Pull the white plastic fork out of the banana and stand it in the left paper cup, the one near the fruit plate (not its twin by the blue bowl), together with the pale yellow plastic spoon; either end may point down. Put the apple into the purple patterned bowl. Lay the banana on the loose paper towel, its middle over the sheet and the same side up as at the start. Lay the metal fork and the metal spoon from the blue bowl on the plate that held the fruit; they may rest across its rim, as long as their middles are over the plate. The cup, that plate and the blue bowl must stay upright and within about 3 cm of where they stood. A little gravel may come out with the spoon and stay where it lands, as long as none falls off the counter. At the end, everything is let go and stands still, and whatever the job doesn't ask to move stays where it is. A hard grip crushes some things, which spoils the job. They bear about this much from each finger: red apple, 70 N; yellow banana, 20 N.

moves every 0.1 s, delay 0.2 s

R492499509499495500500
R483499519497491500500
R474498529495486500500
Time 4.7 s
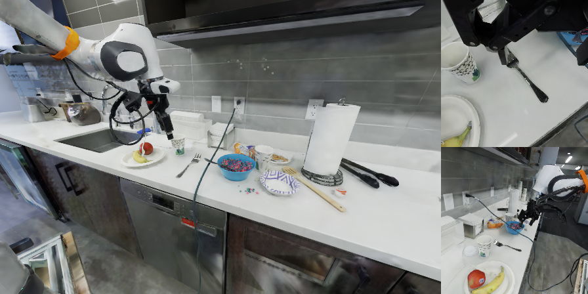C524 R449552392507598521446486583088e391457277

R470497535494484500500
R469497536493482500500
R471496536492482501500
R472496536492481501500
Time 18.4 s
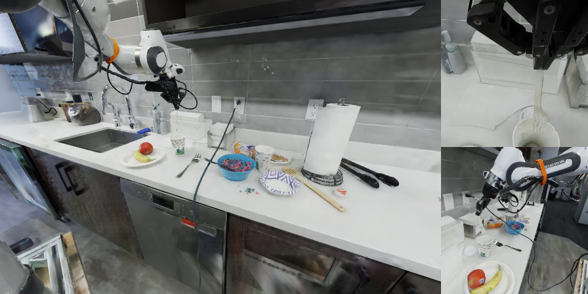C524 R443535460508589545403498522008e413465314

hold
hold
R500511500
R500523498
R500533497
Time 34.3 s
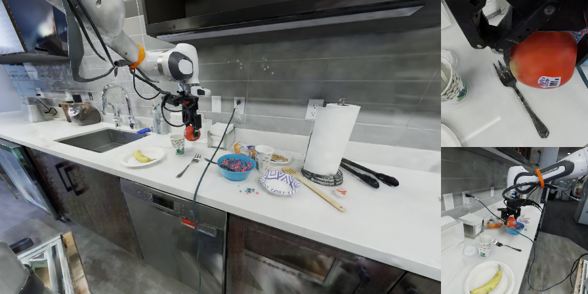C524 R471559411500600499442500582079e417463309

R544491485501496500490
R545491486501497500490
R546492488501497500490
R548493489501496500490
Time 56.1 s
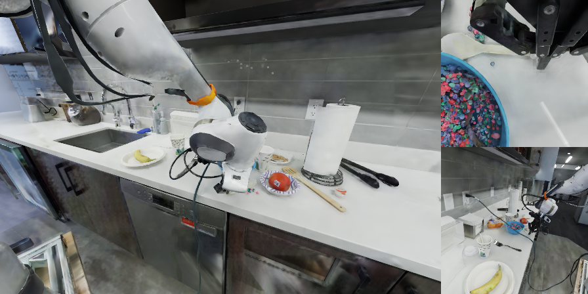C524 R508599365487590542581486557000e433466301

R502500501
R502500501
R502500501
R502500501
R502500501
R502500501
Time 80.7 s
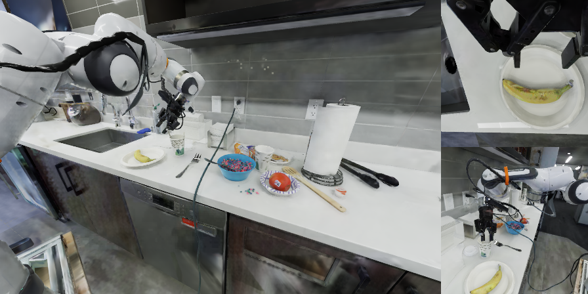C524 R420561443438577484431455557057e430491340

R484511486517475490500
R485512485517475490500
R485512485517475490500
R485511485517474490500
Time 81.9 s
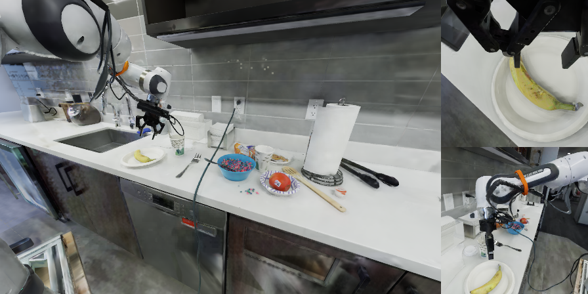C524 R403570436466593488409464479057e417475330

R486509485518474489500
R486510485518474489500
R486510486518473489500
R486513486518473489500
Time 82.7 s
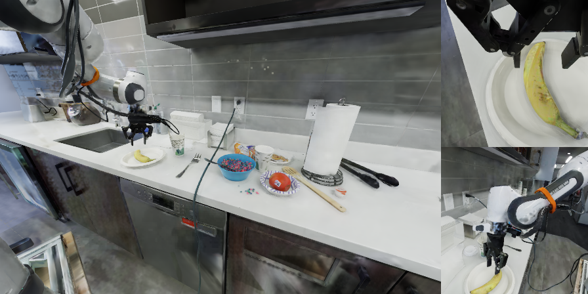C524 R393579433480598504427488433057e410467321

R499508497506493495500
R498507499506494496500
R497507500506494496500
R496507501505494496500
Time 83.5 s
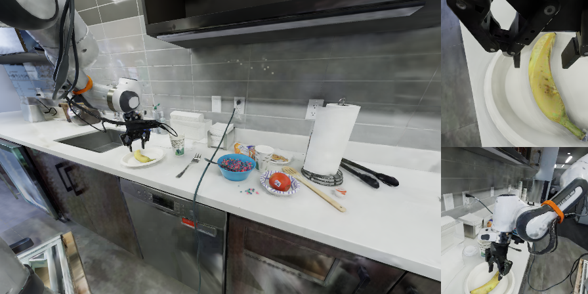C524 R391585430484598508432495427057e409467320

R497501504504496498500
R497500504504496498500
R497499504504496498500
R497499504504496498500
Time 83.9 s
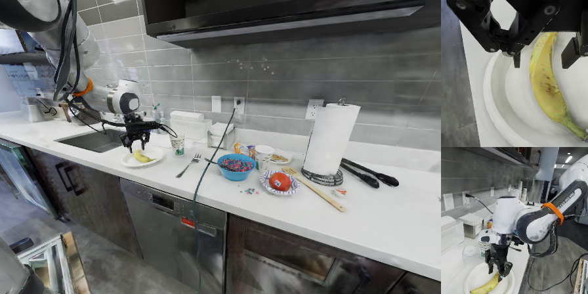C524 R391587430484598508432495427057e409467320

R497499502503496498500
R498500500502497498500
hold
hold
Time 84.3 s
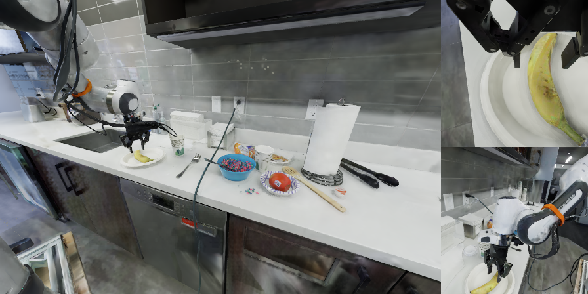C524 R390587431486598510434498425057e409467320

R501498499
R501498499
R501498499
R501498499
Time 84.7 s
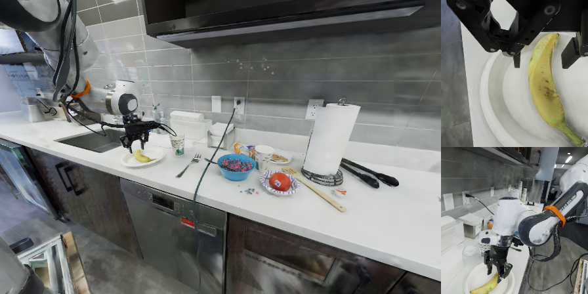C524 R390587431486598511435500424057e409467320

R501498499
R501498499
hold
hold
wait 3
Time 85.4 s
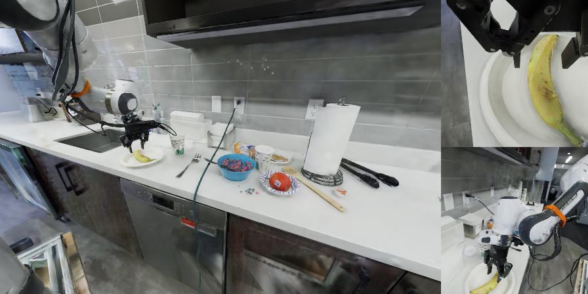C524 R390587431487598511435500424057e409467320

R501503500
R501506501500501500500
R501508502
R502511504500502500500
R502512506
R501514508500503501500
R500515509500504501500
R499516509501504501500
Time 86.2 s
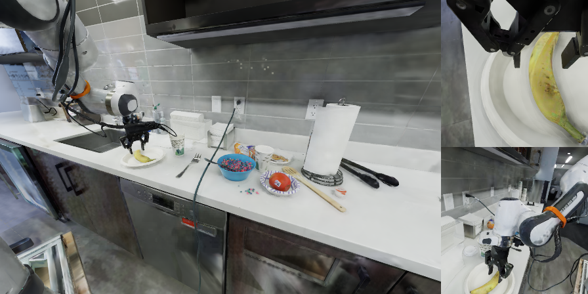C524 R391588430487599511435500424057e409467320

R498516510501503501500
R497516509
R496517509
R496517509
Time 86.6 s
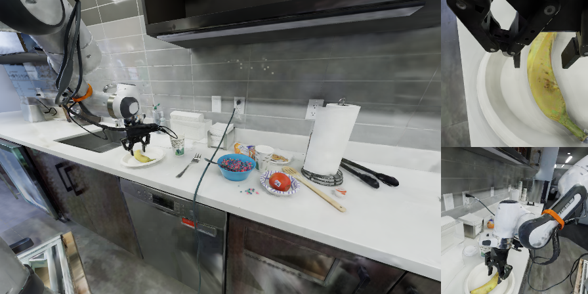C524 R391591431487599511434500425057e410468321

R496517508
R496517508
R496515508
R496515508
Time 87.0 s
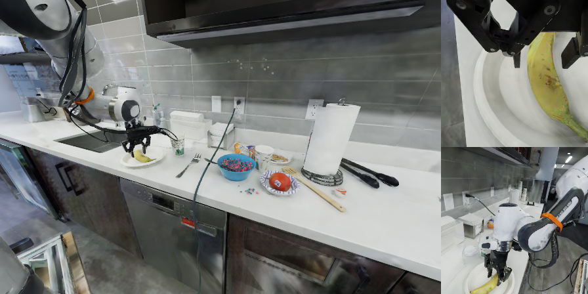C524 R391594431487599511434500425057e411469323

R496515509
R496516509
R495516509
R496514509
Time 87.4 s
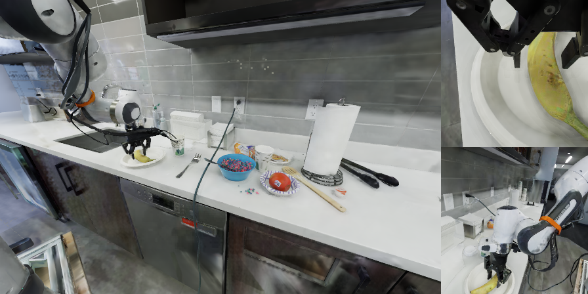C524 R391596431487598511434500425057e411470325

R496511508
R497509508
R497507508
R497507508
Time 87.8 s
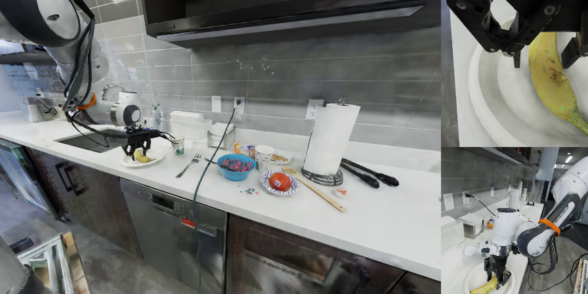C524 R391598431487598511434500425057e411471326

R497506508
R497506508
R498504507
R499502506
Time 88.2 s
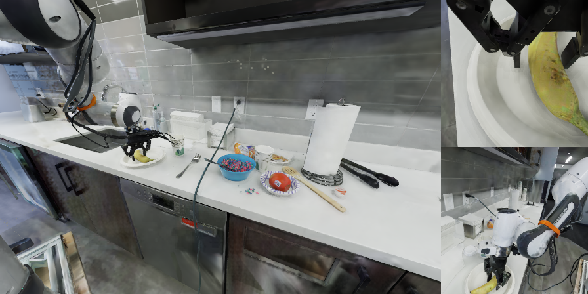C524 R390599432487598512433500425057e411471327

R500500504
R500499502
hold
hold
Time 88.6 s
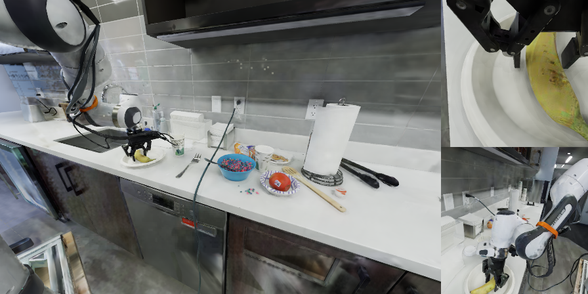C524 R390600434486598512433500426057e412472328

hold
R500499498
R500499498
R500499498
R500499498
R500499498
R501499498
R501499498
R501500498
R501499498
R501499498
R501499498
hold
R501499499499500500475
R501499499500500500475
R500499499500500500478
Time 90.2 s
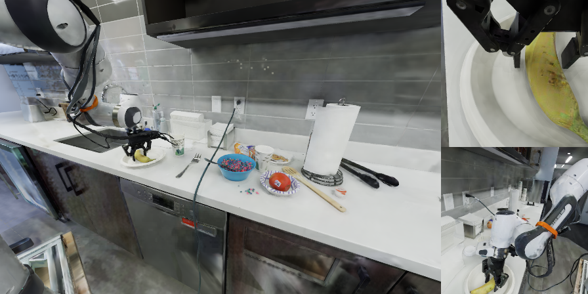C524 R390600434486598512433500426054e412473328

R500501499500500500487
R500502499
R500502499
R500502499
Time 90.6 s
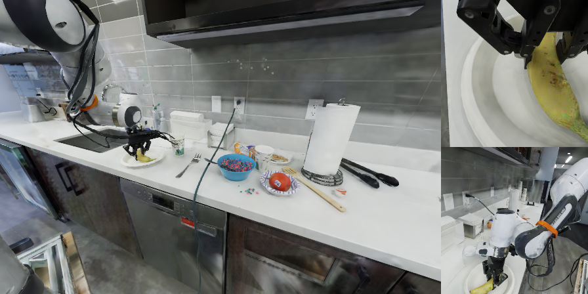C524 R390600434487598512433500426032e412472328

R500502499
R500502499
R500502499
R500502499
R500502499
R500502499
R500502499
R500502499
R500502499
R500502499
R500502499
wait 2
R500490499
R500477499
R500465500
R500452502
R501446512501502501500
R501444522501502502500
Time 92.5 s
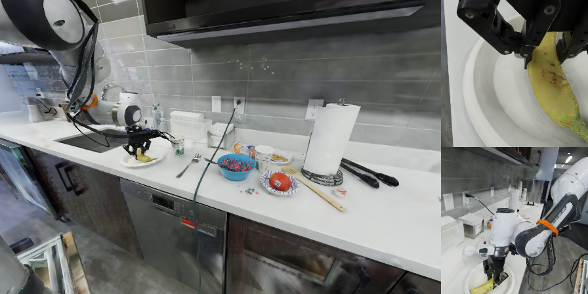C524 R391598433487599511433500426032e412472327

R502453535502503502500
R502462545502504503500
R503473551502505504500
R504481556501506505500
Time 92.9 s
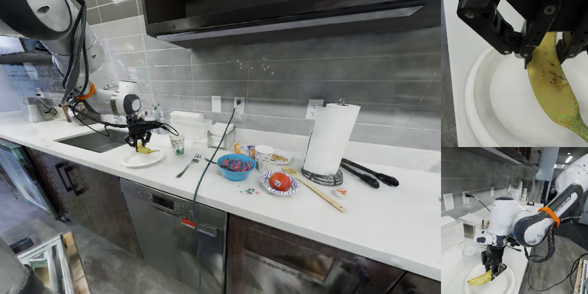C524 R393587437488598513431501427032e411469324

R506487559501506505500
R507489562502506504500
R507489563502506503500
R508488562502507503500
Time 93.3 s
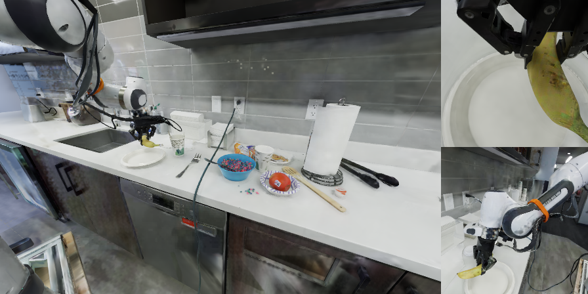C524 R395582448486598515427500431032e413473329

R508488562502507503500
R510488562502506502500
R511490562502505502500
R512492562502505502500
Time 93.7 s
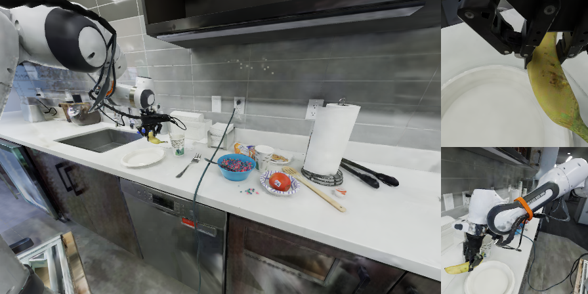C524 R399582462484597518423499436032e415481337

R512496561502505501500
R513499561502504501500
R510508555502503501500
R508516549502503501500
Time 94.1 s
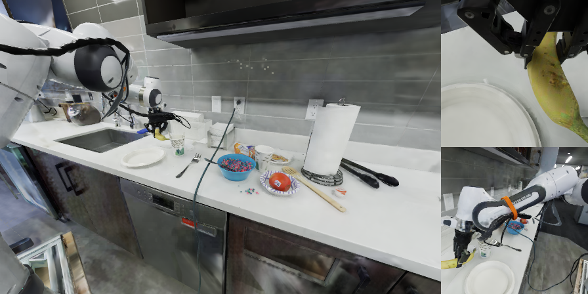C524 R403581475484597520420499440032e416491345

R505514537
R502517527
R500515519
R499512514
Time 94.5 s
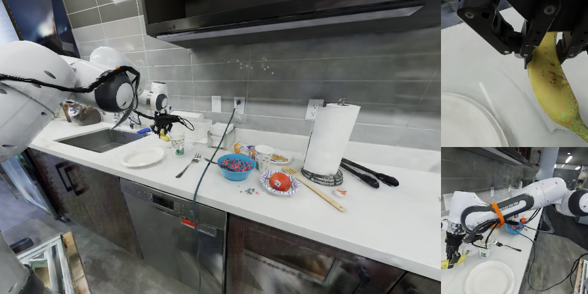C524 R406587485483596522418499442032e416503353

R500509512
R500506512
R500504513
R500500513503500498500
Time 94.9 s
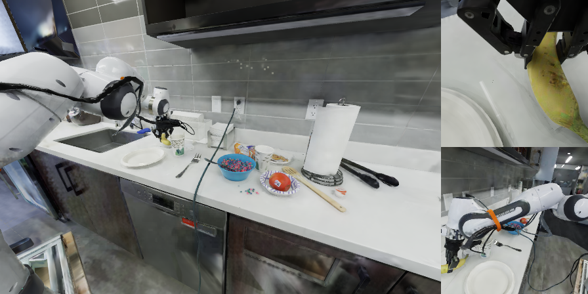C524 R406594486482596520418497443032e416508355

R500500514503500498500
R500500514503500498500
R500501514503500499500
R500502514503500499500
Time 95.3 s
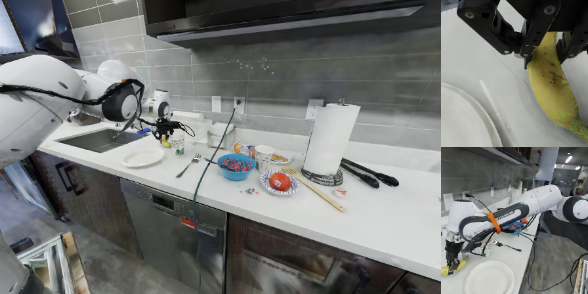C524 R406597485483596520418497442032e416509355

R500500514503500499500
R500498513503500499500
R500496513503500499500
R500495512503500499500
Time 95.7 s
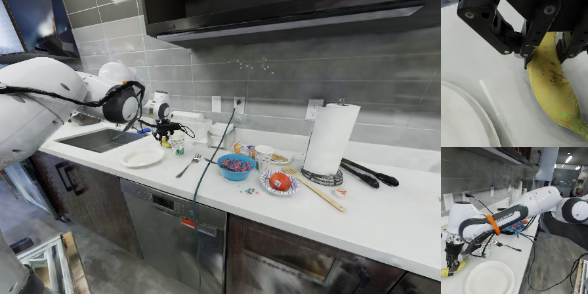C524 R406599486482596520418497443032e416510356

R500495512503500499500
R500495512503500499500
R500495511
R500496509
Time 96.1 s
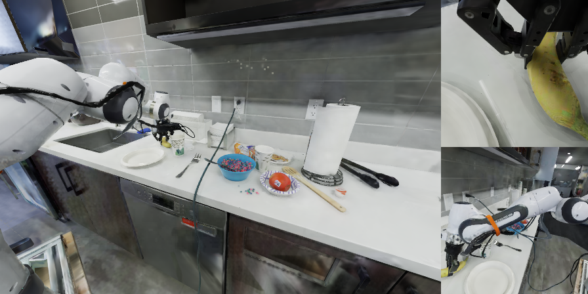C524 R406599486483596521418497443032e416510356

R500497506
R500498503
hold
hold
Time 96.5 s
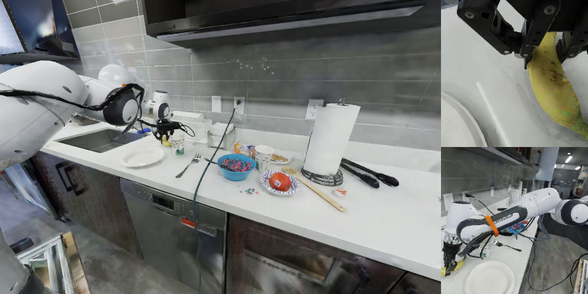C524 R406598489483596523418499443032e415512357

R501500498
R500500497
R500500497
R500500497
R500500497
R500500497
R500500497
R500500497
R500500497
R500500497
R500500497
R500500497
R500500498
R500499498
hold
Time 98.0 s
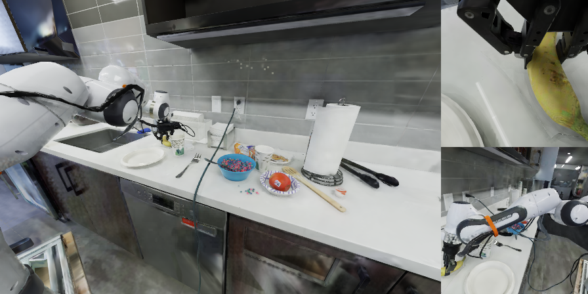C524 R406598489484596523418500443032e415513357

hold
R499499499
R499499499500500500524
R499499499500500500524
R499498499500500500521
R499499499500500500512
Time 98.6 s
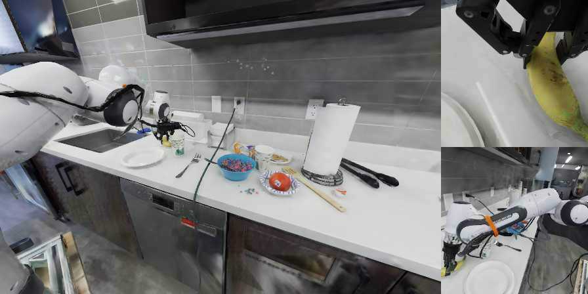C524 R406598489484596523418499443039e415512357

hold
R499502499
R500502499
hold
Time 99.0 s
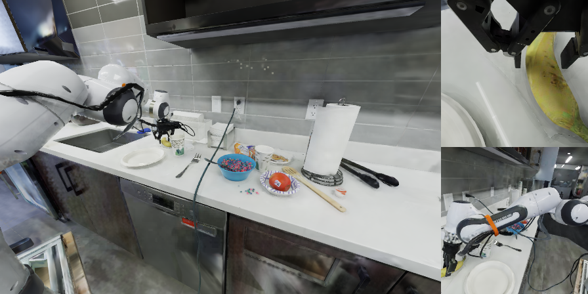C524 R406597489484596523418500442056e415512357

hold
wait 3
R501488498
R503476495
R507465491
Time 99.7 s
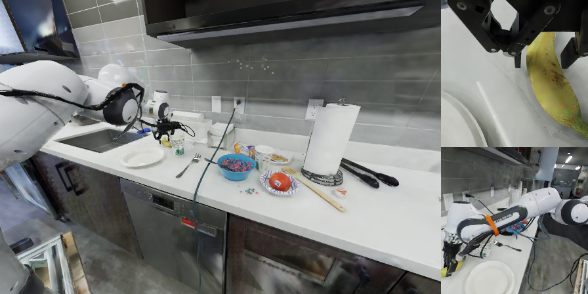C524 R406598489484596522418499442056e415511356

R509459486499502500500
R512458479498504500500
R513459473497506500500
R516457464496510501484
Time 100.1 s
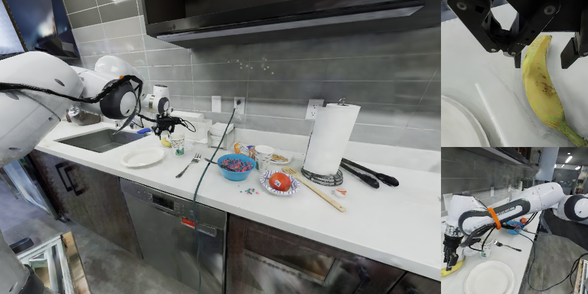C524 R408588488484596524418501443056e416506354

R519454457495513502484
R521456454494514502488
R521459454495514501500
R520465455495514501500
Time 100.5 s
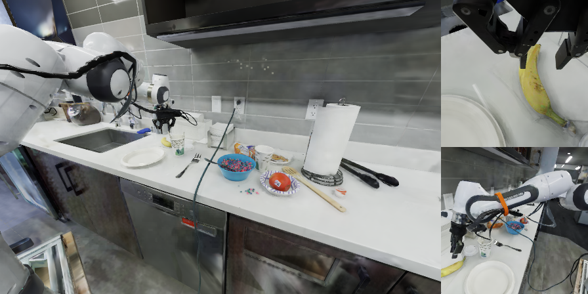C524 R414575480486596523414500449041e418494347

R518470457495515501500
R519476457496515501500
R521478458496516501500
R523482458496517501500
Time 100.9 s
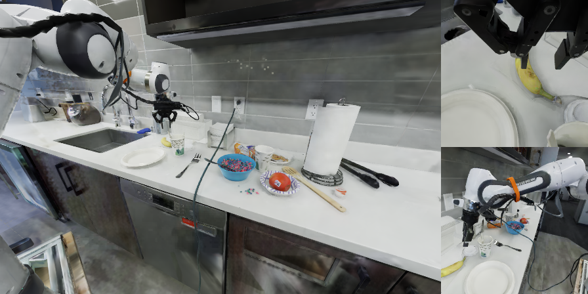C524 R421565469489597521408498460041e418482337

R525484458496517501500
R525489458497518500500
R525492458497518500500
R525495459497518500500
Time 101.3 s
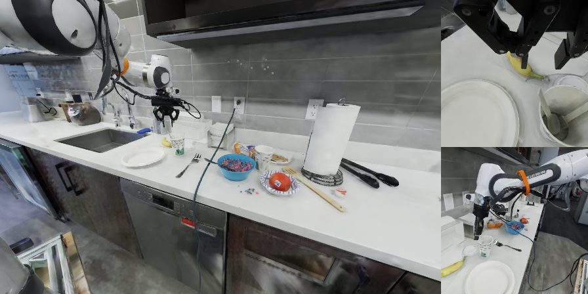C524 R428560457492598518403497475041e417474328

R525498461498518500500
R525501463499518500500
R524503465500518500500
R524505468500517500500
